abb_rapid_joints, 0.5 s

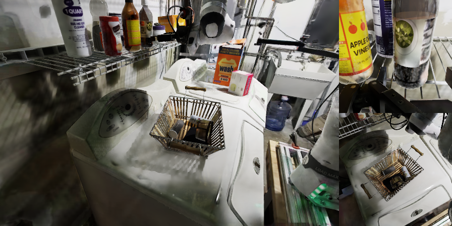R joints -2 8 -9 -107 129 156 48, 763 -117 356, 98 13 -15, 13 -99 -1, 78. Camera 351 608 456, 34 -78 -52, -90 -42 5
MoveAbsJ [-1.7,7.6,-8.7,-106.6,129.3,156.1,47.5], vmax, fine, tool0;
g_MoveTo 77.8;

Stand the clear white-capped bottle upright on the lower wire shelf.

MoveAbsJ [-2.8,-5.1,-9.2,-119.2,124.5,155.1,48.6], vmax, fine, tool0;
g_MoveTo 82.2;
